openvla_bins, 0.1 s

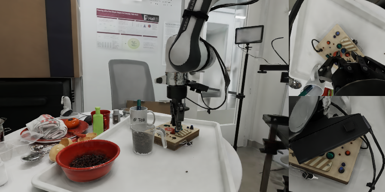R 127 120 684, 3 99 16, 7 16 -98, 46. Camera 293, 2 -99 -17

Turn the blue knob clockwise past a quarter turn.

128 130 129 128 123 127 142
